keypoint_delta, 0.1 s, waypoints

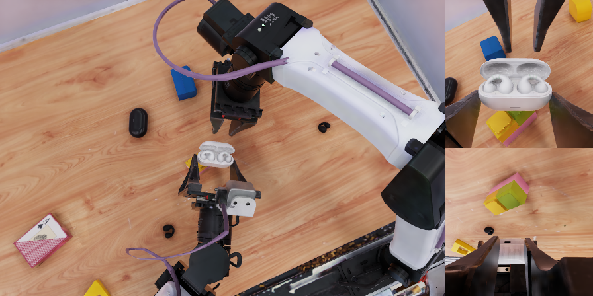R 3 628 213, -26 97 -4, 97 25 -6, 27. L -13 647 148, 7 -1 100, 96 26 -6, 68. Camera 755, 0 96 26, 100 0 0

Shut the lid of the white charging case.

R495503493494497501502501501 L499500500489497500514503499
